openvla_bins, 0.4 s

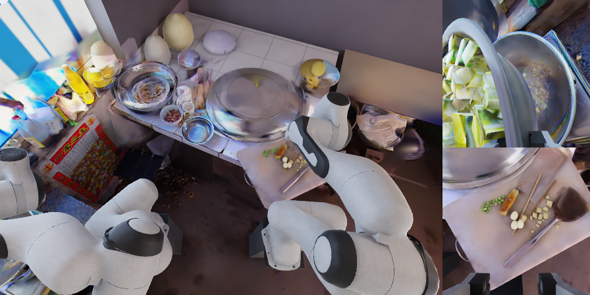R 355 -16 959, -3 48 88, 100 8 -1, 38. L -706 218 750, -51 71 48, 59 -11 80, 12. Camera 1142, 2 -48 -88

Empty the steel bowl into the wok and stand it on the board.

128 128 128 128 128 128 129 134 135 125 119 135 125 0
